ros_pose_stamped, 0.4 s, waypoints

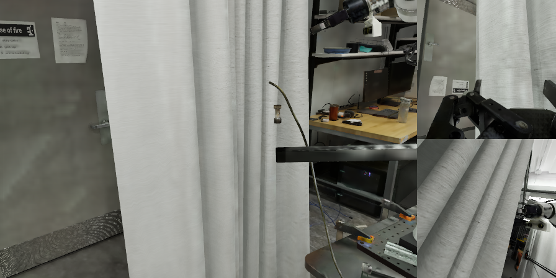R 449 64 577, 63 62 -47, -71 71 -1, 88. Camera -302 865 548, 83 -47 -30, -50 -87 0
pose: {position: {x: 0.4487, y: 0.0642, z: 0.5771}, orientation: {x: -0.333, y: 0.791, z: 0.191, w: 0.476}}
gripper: {position: 0.0878}

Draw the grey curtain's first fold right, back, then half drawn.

pose: {position: {x: 0.4776, y: 0.0886, z: 0.5718}, orientation: {x: -0.311, y: 0.808, z: 0.178, w: 0.468}}
gripper: {position: 0.0830}
